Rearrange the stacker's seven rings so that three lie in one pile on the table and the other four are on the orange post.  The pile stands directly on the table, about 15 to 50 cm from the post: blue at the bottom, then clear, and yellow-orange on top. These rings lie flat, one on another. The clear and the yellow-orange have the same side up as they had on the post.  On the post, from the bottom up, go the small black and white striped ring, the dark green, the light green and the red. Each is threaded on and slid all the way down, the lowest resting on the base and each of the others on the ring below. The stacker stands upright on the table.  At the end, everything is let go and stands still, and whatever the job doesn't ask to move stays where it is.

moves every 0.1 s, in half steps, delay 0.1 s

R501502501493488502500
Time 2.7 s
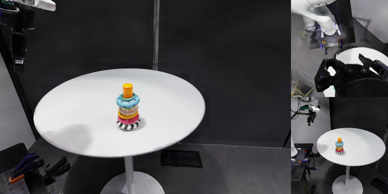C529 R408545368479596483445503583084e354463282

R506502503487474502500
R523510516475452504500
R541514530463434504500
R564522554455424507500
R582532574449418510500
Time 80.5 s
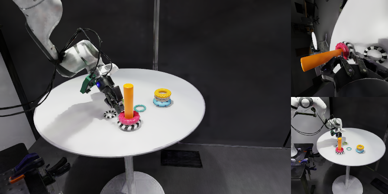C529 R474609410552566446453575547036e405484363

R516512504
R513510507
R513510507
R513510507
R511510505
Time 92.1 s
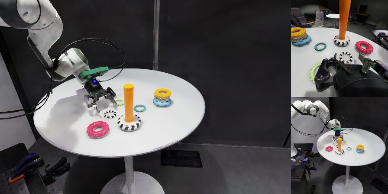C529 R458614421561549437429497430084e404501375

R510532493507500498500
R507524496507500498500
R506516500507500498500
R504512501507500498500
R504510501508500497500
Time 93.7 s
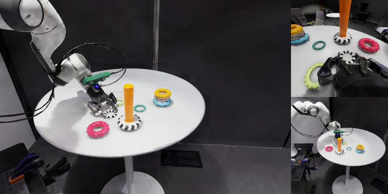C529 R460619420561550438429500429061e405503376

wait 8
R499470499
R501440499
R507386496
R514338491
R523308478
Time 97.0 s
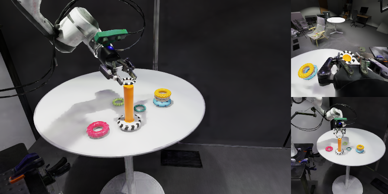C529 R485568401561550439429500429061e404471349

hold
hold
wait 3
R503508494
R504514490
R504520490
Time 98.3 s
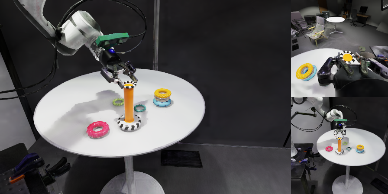C529 R486571401561550438429499430061e405473350

R498532496
R501522496
R501510496
R501504496
hold
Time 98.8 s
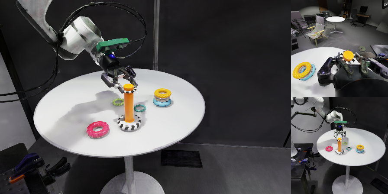C529 R486576401561550438429499430061e406474352

hold
R501500496
R500500494
R500500494
R498498496
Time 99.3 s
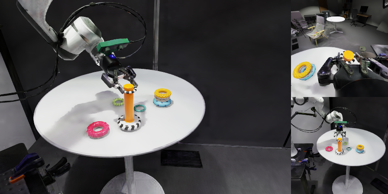C529 R486577401561550438429499430061e406474352

R500496497
R499494499
R499494499
R497494500
R497496500
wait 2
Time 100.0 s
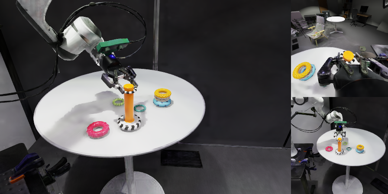C529 R486577400561550438429500430061e406474352

hold
R500524503
R503550506
R504588507
R506620508
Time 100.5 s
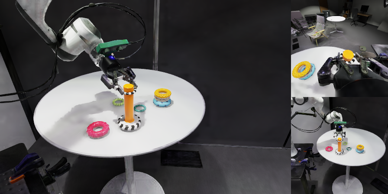C529 R485578400561551439429500429061e406474352

R505642510
R505652510
R503638511
R506620514
R508588515
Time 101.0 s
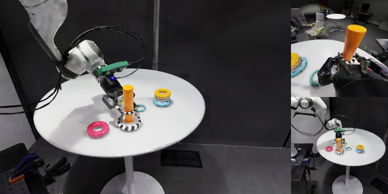C529 R484600399561551439430499429061e411483359

R509562517
R509538517
R508524515
R507516512
R507514512
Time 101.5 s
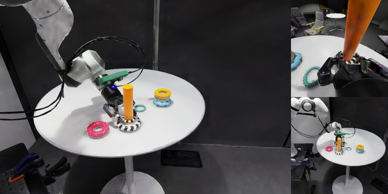C529 R484610399561551439430499429061e413489364

R507514510
R507514510
R506514508499502499523
R506514508499502499524
R504510507499502499523
R503506506499502499518
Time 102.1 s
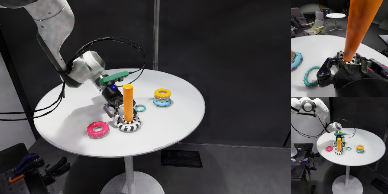C529 R484611400561551439430500429071e413490364

R503504503499502499509
hold
hold
hold
R497496497
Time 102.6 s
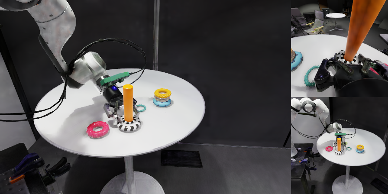C529 R485612401561551439429500429084e414491365

R497496497
R499496499
R499498499
hold
hold
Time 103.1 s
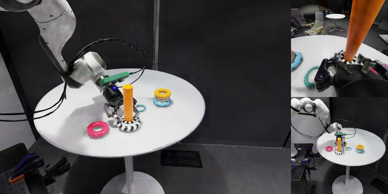C529 R485612401561550438429500430084e414491365

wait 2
R482486516
R464472532
R464464579500488500500
R468460616500476503500
R499470642499470504500
R533482652497466503500
R560504632496468502500
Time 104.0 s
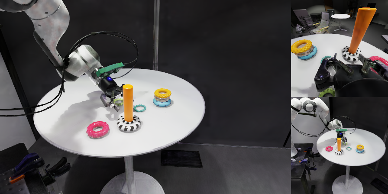C529 R480605418568550446437501422084e410492368

R570524612496472502500
R561538576497480503500
R550544552497484503500
R534534534499488504500
R523524525499492504500
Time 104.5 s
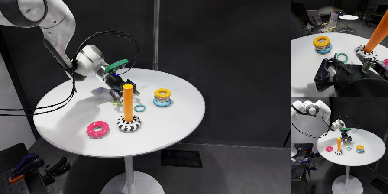C529 R488606432574549454446501416084e411501372

R515514519500492506500
R513508518500494506500
R510506515500494506500
R510508512499494504500
R510508510500494503500
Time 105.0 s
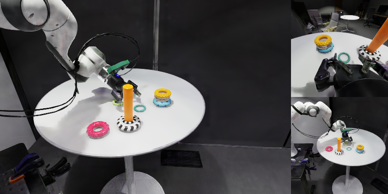C529 R490608435575549455448500415084e411503373

R507508507
R504506504
hold
hold
hold
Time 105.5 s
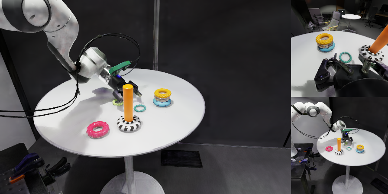C529 R491610436575550456450500413084e412504374

hold
R507514496
R515530490
R521542487
R525548485
R522542488
R518534492
R511522497
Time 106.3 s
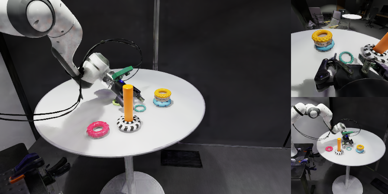C529 R495616433575550456451498413084e414507374

R506514500
R501508501
R501504501
hold
hold
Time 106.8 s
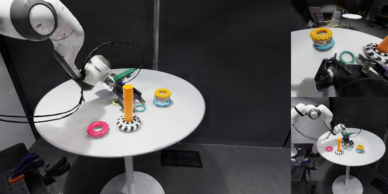C529 R496619433575550456451498413084e414509375

hold
hold
R499502499500502500460
R499502499500500500460
R500500500500500500460
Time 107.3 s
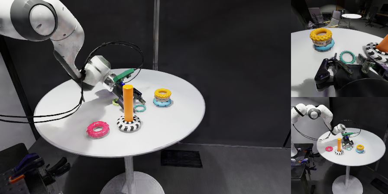C529 R496619433575550456450500413078e414509375

R500500500500500500460
R500498500500500500460
R499500499500500500460
R499500499500500500460
R499500499500500500460
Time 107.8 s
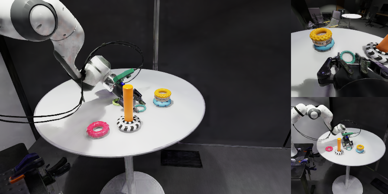C529 R496619433575550456450500413063e414509375

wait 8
R499472499500502500490
R498444496500504500490
R495394490499508501490
R494350480499512501490
R485324464497516503490
R474314449497516506490
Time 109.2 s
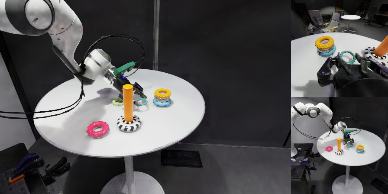C529 R498607434575548455448503415063e413504373

R465320432496518507490
R461328419495518509490
R454338402495518509490
R451348391495518509490
R443378367496522510490
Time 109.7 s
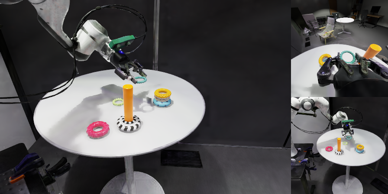C529 R496575426571548448439504421063e409486363

R437406348496524510490
R440464356496520510490
R445510372496514507490
R454534402497510506490
R462540432499506504490
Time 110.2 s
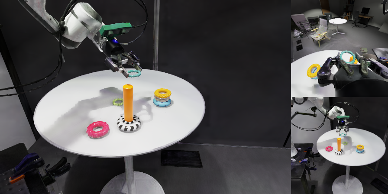C529 R490564406563548440430501428063e404473351

R472528460
R479510475
R484496485
R487492488
R488490489
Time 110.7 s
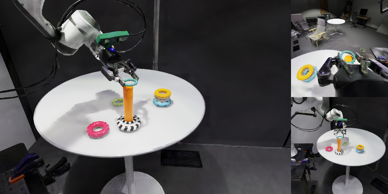C529 R487569401562548438430500429063e404472350

R488492489
R488494489
R488496492
R493498496
hold
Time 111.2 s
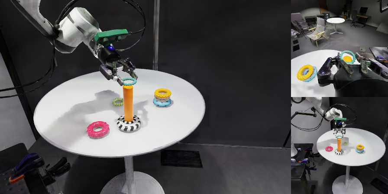C529 R486568400561549438429500430063e403471348

hold
R501504501
R501504501
R503502503
R503502503
R503502503
R501508501
R501514501
R501520501
R500524500
R501528501
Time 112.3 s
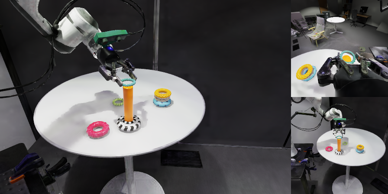C529 R485569399561550439429500429063e403470348

R501530501
R501538501
R501544501
R503558506
R506570508
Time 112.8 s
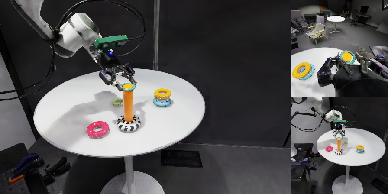C529 R484574399560551439430498429063e404472350

R507592510
R510612512
R510624512500500494490
R515628514500500492490
R515614514500500492490
